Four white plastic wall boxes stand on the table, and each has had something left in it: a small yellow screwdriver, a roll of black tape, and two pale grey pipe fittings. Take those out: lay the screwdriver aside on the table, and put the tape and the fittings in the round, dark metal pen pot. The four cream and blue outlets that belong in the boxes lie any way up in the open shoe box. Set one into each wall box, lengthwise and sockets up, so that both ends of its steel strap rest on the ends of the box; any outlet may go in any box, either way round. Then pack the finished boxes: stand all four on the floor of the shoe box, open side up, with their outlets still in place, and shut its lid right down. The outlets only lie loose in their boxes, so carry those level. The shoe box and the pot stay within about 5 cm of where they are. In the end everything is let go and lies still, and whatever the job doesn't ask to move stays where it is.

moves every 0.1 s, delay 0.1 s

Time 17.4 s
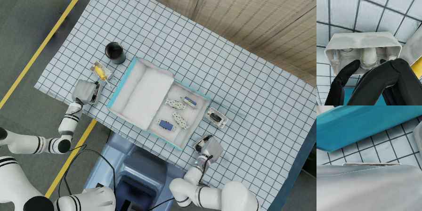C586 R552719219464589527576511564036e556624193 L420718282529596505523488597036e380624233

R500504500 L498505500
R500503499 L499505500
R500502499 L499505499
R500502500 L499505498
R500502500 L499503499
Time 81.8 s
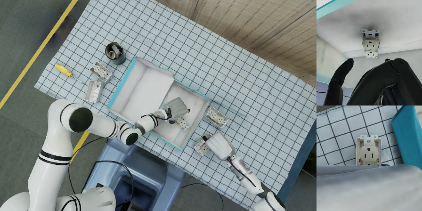C586 R559706221481597483434500575032e584603160 L523710251529581450580508560056e445611252

hold
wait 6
R499503499 L501509500
R498506498500499500490 L501519499
R499512498 L499524498
R499517498 L498524499
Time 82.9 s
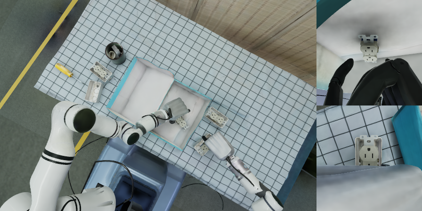C586 R559709221481597483434500575032e584605160 L523715251529582450580508559056e446615251

R499515498 L499518500
R499510498 L499513499
R500505499 L500506499
R499502498 L499503500
R499500499499500500519 L499500501500499500460
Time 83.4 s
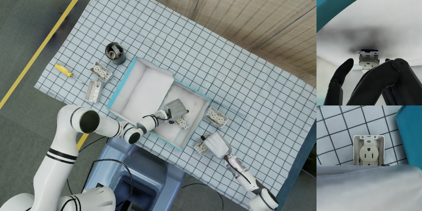C586 R559714220481597483434500575032e583610161 L523721250529582450580508559056e446621250

R500500499499500500519 L499500500500499500460
R501500500500500500514 L500500500500500500473
R501500500500500500505 L500500500500500500473
L500500500500500500473
hold
